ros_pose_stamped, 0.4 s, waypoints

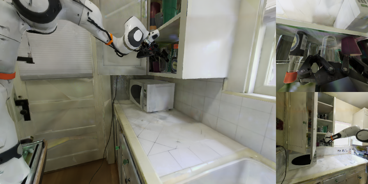R 828 -7 445, 78 -9 -62, 12 99 2, 75. Camera 209 -572 390, 56 80 -20, 82 -57 0
pose: {position: {x: 0.8283, y: -0.0068, z: 0.4453}, orientation: {x: 0.059, y: 0.899, z: -0.020, w: 0.434}}
gripper: {position: 0.0748}

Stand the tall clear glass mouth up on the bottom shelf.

pose: {position: {x: 0.8337, y: -0.0158, z: 0.4341}, orientation: {x: 0.058, y: 0.901, z: -0.029, w: 0.429}}
gripper: {position: 0.0348}
